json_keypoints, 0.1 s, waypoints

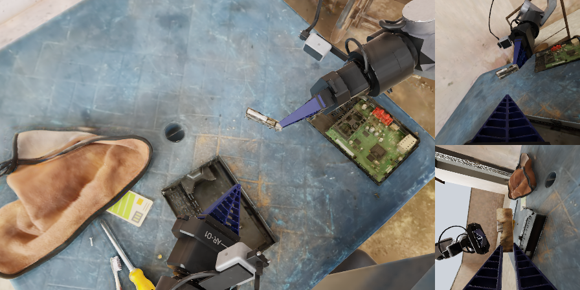R 296 -98 130, 28 95 -16, 20 -22 -95, 18. L 254 45 165, 39 -91 -11, -80 -28 -54, 0. Camera 158 168 734, 28 -24 -93, -66 -75 0
{"right": {"points": [262.1, -211.9, 149.3, 291.8, -94.2, 147.5, 299.3, -102.6, 111.7]}, "left": {"points": [207.0, 154.6, 178.3, 246.1, 42.3, 159.4, 262.0, 47.8, 170.2]}}

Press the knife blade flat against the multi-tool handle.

{"right": {"points": [275.9, -207.9, 156.7, 302.3, -95.0, 124.2, 309.8, -103.3, 107.6]}, "left": {"points": [207.7, 155.6, 178.7, 247.2, 43.3, 160.1, 263.1, 48.9, 170.9]}}
